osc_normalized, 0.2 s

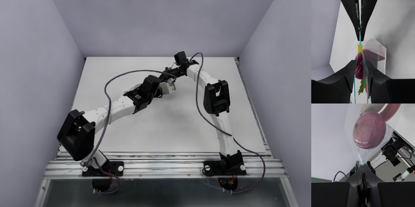R 435 40 152, -18 94 -30, -57 -35 -74, 2. L 387 74 174, 81 -23 -54, -59 -36 -72, 21. Camera -117 43 856, 50 0 -86, -1 -100 0

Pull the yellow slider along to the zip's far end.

[-0.006, 0.005, 0.003, 0.009, -0.007, 0.002, 1.00, -0.002, 0.001, 0.002, 0.003, -0.006, -0.001, 0.55]
